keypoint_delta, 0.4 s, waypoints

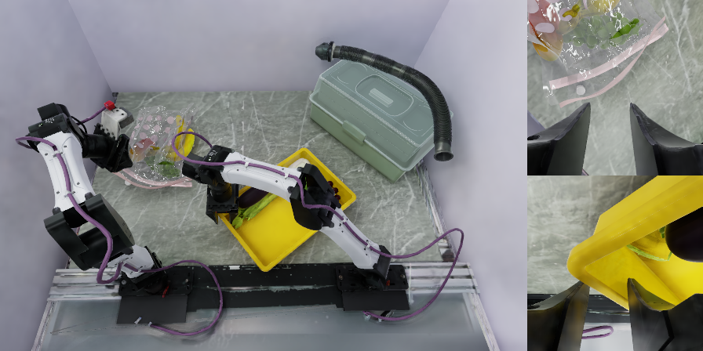R -105 883 374, -1 100 -1, 100 1 3, 38. L -370 736 486, 40 76 52, 80 -1 -60, 39. Camera 942, 1 86 51, 100 -1 0

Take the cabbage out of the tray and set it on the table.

R501504497497500497508499506 L500500500504500497497500503
